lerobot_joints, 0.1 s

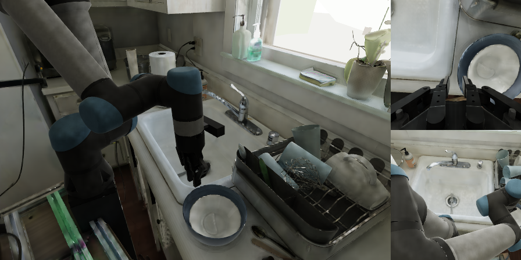R joints -240 -102 142 -135 -92 -68, 275 -229 111, 2 -11 -99, 14 -98 11, 24. Camera 82 -623 555, 38 75 -54, 89 -46 -1
{"j1.pos": -240.1, "j2.pos": -102.2, "j3.pos": 141.9, "j4.pos": -135.3, "j5.pos": -92.1, "j6.pos": -68.2, "grip.pos": 28}

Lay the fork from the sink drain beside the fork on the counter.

{"j1.pos": -240.0, "j2.pos": -103.0, "j3.pos": 141.4, "j4.pos": -134.0, "j5.pos": -92.1, "j6.pos": -68.1, "grip.pos": 28}
